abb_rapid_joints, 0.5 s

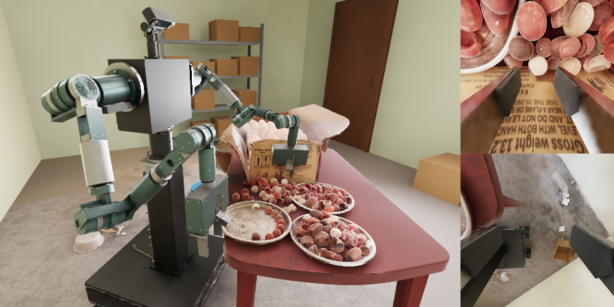R joints -70 72 100 -113 16 132 -3, 438 -429 138, 4 -4 -100, -1 -100 4, 80. L joints -139 -100 148 -55 -31 106 22, 541 193 76, -10 25 -96, -96 -30 2, 39. Camera 672 -925 578, -32 88 -34, 94 34 0
T_ROB_R: MoveAbsJ [-69.6,72.0,99.6,-112.5,15.7,132.5,-3.4], vmax, fine, tool0;
T_ROB_R: g_MoveTo 80.0;
T_ROB_L: MoveAbsJ [-138.7,-99.5,147.9,-55.1,-30.7,106.3,22.5], vmax, fine, tool0;
T_ROB_L: g_MoveTo 39.4;

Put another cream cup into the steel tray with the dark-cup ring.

T_ROB_L: MoveAbsJ [-137.4,-98.9,147.7,-55.7,-30.2,105.2,22.8], vmax, fine, tool0;
T_ROB_L: g_MoveTo 38.4;
